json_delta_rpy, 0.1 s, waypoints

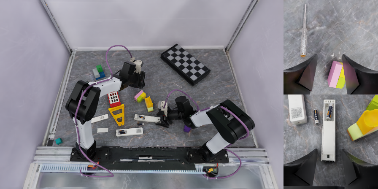R 198 -53 26, 10 89 -45, 99 -12 -1, 53. L 418 53 65, 58 -42 -70, -41 -89 19, 55. Camera -161 7 953, 49 3 -87, 1 -100 -3

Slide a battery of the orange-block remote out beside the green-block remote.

{"right": {"position": {"x": -2.1, "y": -1.8, "z": -3.4}, "rotation": {"roll": -0.2, "pitch": 0.3, "yaw": -0.5}, "grip": 0.22}, "left": {"position": {"x": -39.3, "y": -22.2, "z": 41.2}, "rotation": {"roll": 1.2, "pitch": 10.2, "yaw": 2.6}}}
